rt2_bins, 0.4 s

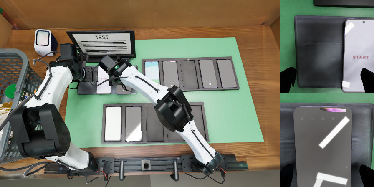R 411 104 30, 33 -2 -94, -2 -100 2, 94. L 410 283 84, 33 0 -94, -1 -100 0, 94. Camera 66 32 791, 33 -1 -94, -3 -100 0

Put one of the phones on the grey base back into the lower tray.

0 128 128 161 126 129 128 0 128 128 128 128 128 128 0
